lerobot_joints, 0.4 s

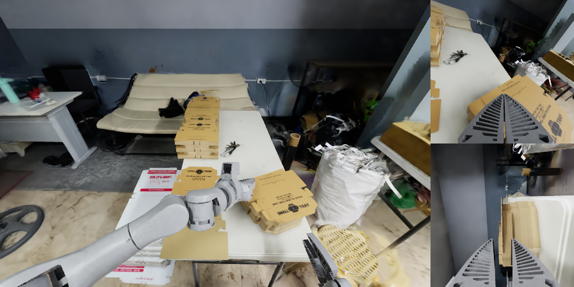R joints -107 -20 2 -101 105 -4 46, 326 -287 121, 99 13 0, 0 0 -100, 35. L joints 34 33 51 -121 -69 26 38, 532 -125 182, 68 -55 -48, -43 -83 35, 0. Base. Camera 52 25 716, 81 0 -59, 0 -100 0
{"right_j1.pos": -107.1, "right_j2.pos": -20.1, "right_j3.pos": 2.3, "right_j4.pos": -100.6, "right_j5.pos": 104.8, "right_j6.pos": -3.6, "right_j7.pos": 46.4, "right_grip.pos": 29, "left_j1.pos": 34.4, "left_j2.pos": 33.4, "left_j3.pos": 50.9, "left_j4.pos": -120.9, "left_j5.pos": -69.3, "left_j6.pos": 25.8, "left_j7.pos": 38.0, "left_grip.pos": 0, "forward.pos": 0.0, "left.pos": 0.0, "turn_left.pos": 0.0}

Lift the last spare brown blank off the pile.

{"right_j1.pos": -107.1, "right_j2.pos": -20.1, "right_j3.pos": 2.3, "right_j4.pos": -100.6, "right_j5.pos": 104.8, "right_j6.pos": -3.6, "right_j7.pos": 46.4, "right_grip.pos": 30, "left_j1.pos": 21.2, "left_j2.pos": 18.0, "left_j3.pos": 61.8, "left_j4.pos": -108.7, "left_j5.pos": -60.3, "left_j6.pos": 40.4, "left_j7.pos": 41.8, "left_grip.pos": 0, "forward.pos": 0.0, "left.pos": 0.0, "turn_left.pos": 0.0}
